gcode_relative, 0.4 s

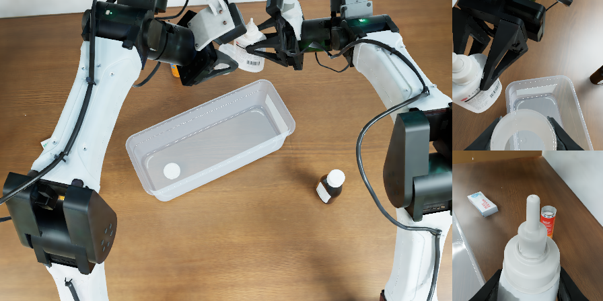R 513 -43 197, 18 93 -33, 98 -20 0, 35. L 439 7 256, 16 -74 -66, -97 -24 4, 31. Camera 25 28 894, 37 -1 -93, -6 -100 -1

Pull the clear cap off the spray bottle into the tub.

T1 G91 G1 X56.5 Y53.5 Z-74.1 A-0.6 B-1.2 C-2.6 S20.9
T2 G91 G1 X-37.0 Y42.7 Z-93.8 A20.2 B6.0 C5.5 S17.9
